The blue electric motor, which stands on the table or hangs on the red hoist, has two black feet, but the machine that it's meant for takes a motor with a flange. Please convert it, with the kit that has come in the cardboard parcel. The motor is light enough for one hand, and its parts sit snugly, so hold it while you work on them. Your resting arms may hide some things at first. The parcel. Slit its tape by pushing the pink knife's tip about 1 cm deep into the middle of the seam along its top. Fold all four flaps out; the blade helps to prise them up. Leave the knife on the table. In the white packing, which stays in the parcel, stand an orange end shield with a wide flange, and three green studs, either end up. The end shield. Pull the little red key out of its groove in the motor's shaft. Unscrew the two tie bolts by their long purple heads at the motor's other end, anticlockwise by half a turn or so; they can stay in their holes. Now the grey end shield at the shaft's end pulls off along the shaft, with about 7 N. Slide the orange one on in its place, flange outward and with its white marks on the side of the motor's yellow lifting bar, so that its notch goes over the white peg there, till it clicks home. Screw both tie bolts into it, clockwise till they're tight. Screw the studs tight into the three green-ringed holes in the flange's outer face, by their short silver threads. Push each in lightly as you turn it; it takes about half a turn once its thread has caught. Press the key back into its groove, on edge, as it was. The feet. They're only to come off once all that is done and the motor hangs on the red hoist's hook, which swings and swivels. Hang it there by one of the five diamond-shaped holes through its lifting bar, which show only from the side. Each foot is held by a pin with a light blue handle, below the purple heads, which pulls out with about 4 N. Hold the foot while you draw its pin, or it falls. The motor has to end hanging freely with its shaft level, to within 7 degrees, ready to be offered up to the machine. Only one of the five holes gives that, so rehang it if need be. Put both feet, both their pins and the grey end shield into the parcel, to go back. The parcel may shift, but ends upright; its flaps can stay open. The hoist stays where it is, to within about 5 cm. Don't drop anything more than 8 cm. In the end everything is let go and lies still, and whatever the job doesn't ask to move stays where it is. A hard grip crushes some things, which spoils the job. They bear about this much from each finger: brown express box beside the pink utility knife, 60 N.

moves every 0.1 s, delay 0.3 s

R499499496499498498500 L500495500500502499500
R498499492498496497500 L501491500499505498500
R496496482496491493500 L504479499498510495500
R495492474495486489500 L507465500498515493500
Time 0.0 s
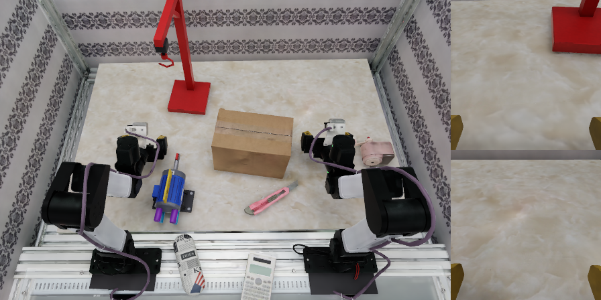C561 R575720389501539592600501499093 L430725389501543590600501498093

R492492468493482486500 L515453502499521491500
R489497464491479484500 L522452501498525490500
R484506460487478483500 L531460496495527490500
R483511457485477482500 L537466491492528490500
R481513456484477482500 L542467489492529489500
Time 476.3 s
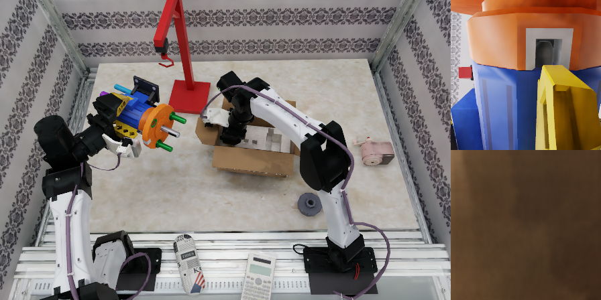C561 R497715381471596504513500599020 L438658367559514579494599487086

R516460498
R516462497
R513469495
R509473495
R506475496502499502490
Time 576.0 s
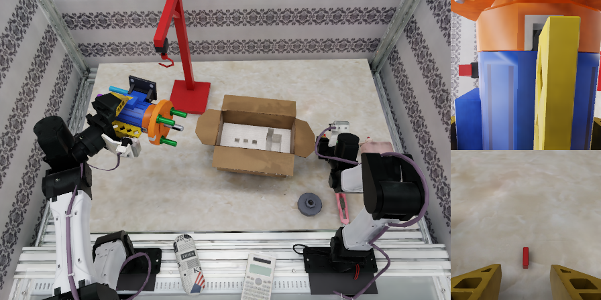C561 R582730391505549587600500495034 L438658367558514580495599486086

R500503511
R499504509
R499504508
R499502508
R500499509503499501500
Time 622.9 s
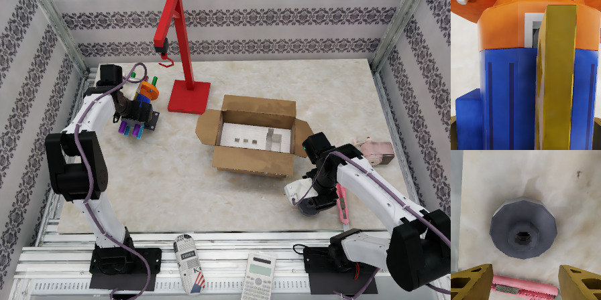C561 R561723335500600503473497596048 L419716407501588547599507484086

R502500497 L492505497492492499490
R501500497 L493505495492493499490
L494505495491493499490
L494504495492495499490
L494502493494497500490
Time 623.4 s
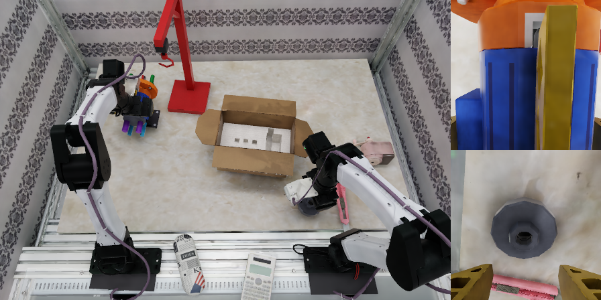C561 R561723335499600502473498596048 L418718410501591541600501494086

L494501490494498501490
L494500489495499501490
L494500490495499501490
L494499491495500502490
L494499492496500502490
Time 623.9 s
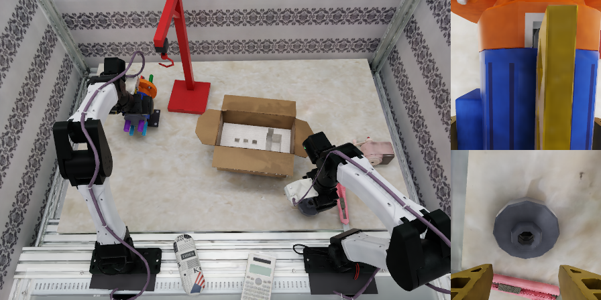C561 R561723334500600501473499596048 L418719411501593538600499499086

L495500494497500502490
L495502496
L497502496
L498501498
hold
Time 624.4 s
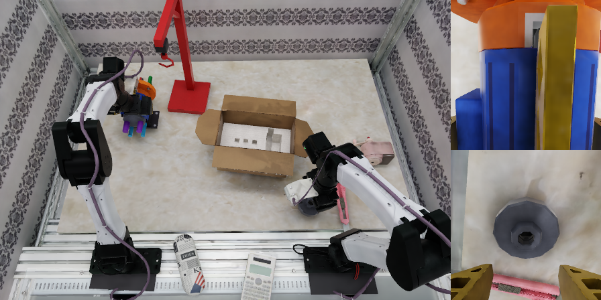C561 R561723334500600501473499596048 L418719410501594535600499500086

hold
hold
hold
hold
hold
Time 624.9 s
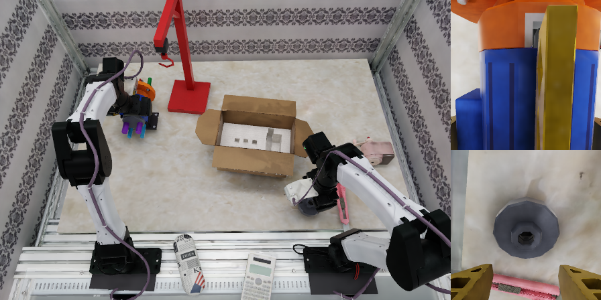C561 R561723334500600501473499596048 L417719409501594534600499500086

hold
L500503501
L501506501
L500509501
L500511501
L500512501
L500515501
L501518500
L500518500
L500520499
L500521499
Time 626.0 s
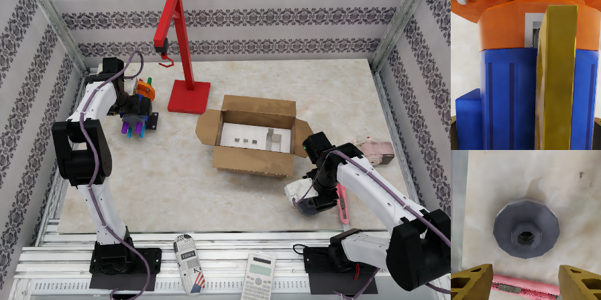C561 R561723334500600501473499596048 L417719409500594534600500499086

L501519499
L501519498
L501520498
L500518499
L500515499
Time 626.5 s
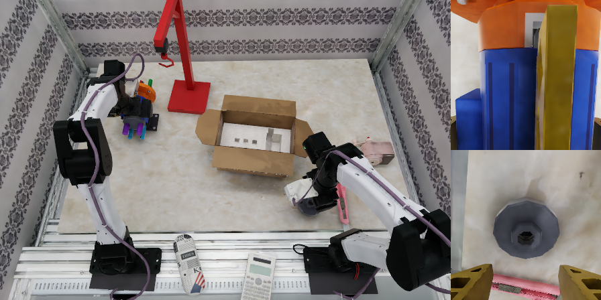C561 R561723334500600501473499596048 L417722410500594534600500499086

L500513499
L501512498
L501512498
L501512498
L500511497
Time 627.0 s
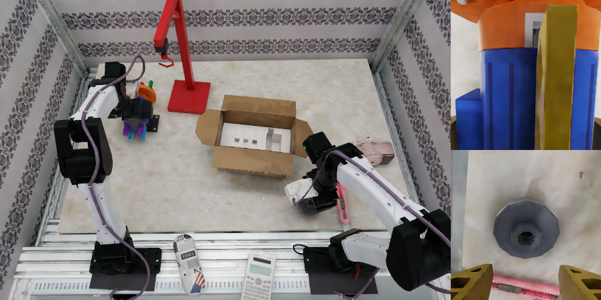C561 R561723334500600501473499596048 L417724410500594534600500499086

L500510497
L501509497
L500500500500500500490
hold
hold
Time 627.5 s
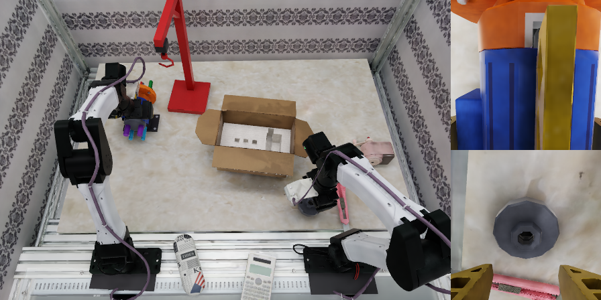C561 R561723334500600501473499596048 L417724410500594535600500499086

hold
L500500500500500500514
L500500500500500500507
L500501500500500500507
L501505491496500500500
L501508485492500499500
L501508484492500499500
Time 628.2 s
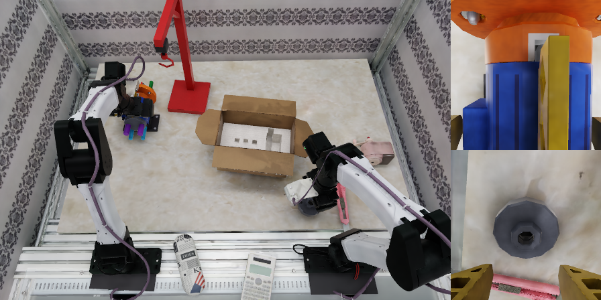C561 R561723334500600501473499596048 L417723413500591540600501499092

R500503500 L501501483492500499500
R500507500 L501495482492500499500
R499513500 L501480482493500499500
R498520499 L501465484495500500500
R498523499 L501455481498500500500
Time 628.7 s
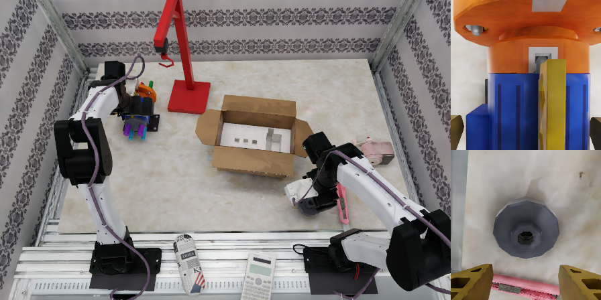C561 R561723334500600501473499596048 L417723414500591541600501499092

R497524501 L501452475500500500500
R496523503 L501464462504500499500
R496523503 L500475453509500499500
R497520503 L500490448512500499500
R497517502 L499494456517500499500
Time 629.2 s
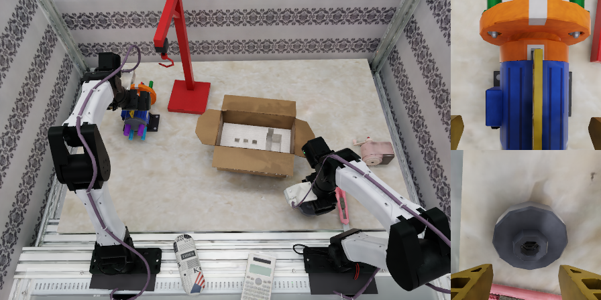C561 R561728333500600501474499597048 L417710410499590543600501499092

R498512502 L500495471521501499500
R498510501 L502495478524502498500
R499508500 L503496486525503498500
R499508498 L503497489526503498500
R499508498 L504499494527503498500
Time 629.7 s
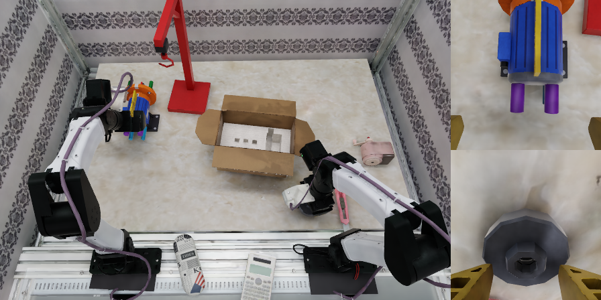C561 R561732334499600502474497597048 L416706390498582557600502501092

R499508497 L504501496527503498500
R499507498 L504503501527503498500
R499504499 L504504504528503498500
L504503508527502498500
L504500510525502498500
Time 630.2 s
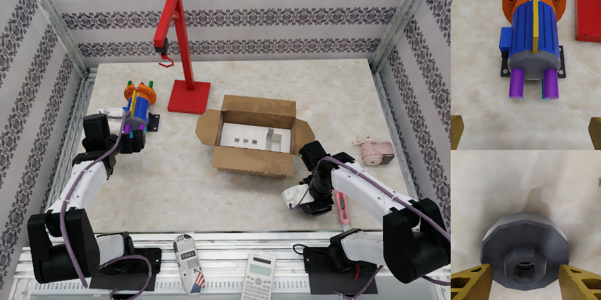C561 R561734334500600502474498596048 L417710381499564577600501501092

L503496512522502497500
L503496510518502497500
L503495507514502497500
L503496505512502497500
L503501504510502497500
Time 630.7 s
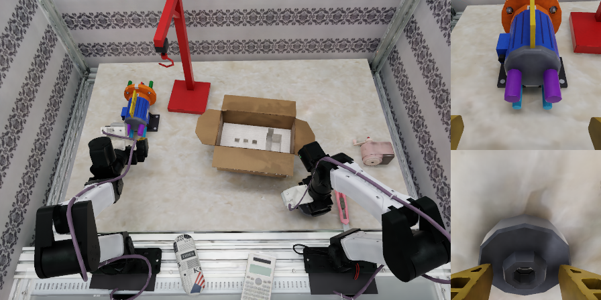C561 R560734334500600502473498596048 L417716382499544590600502500092

L503507502508502496500
L503509500507501496500
L503504500506501496500
L503499499505501497500
L503497499504501497500
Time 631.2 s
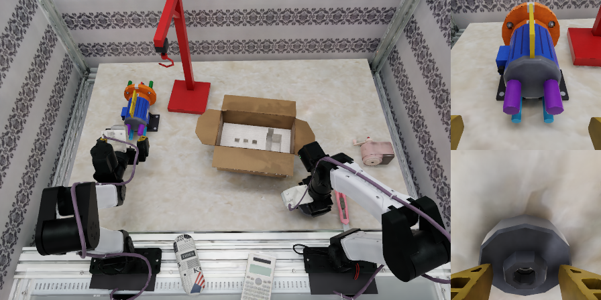C561 R560734334500600502473498596048 L417717384500534594600502500092

L503501498501502497500
L503505497500502496500
L503507496499502496500
L503507497499501497500
L502506498
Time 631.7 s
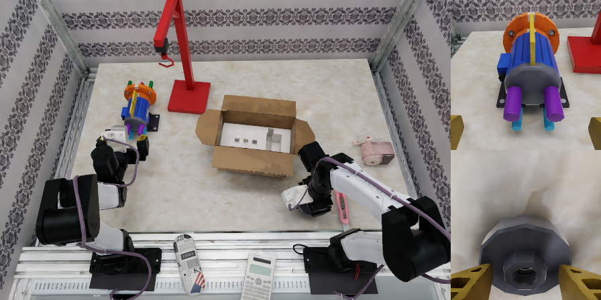C561 R560734334500600502473498596048 L417716385500528596600502500092

L501503499
hold
hold
hold
hold
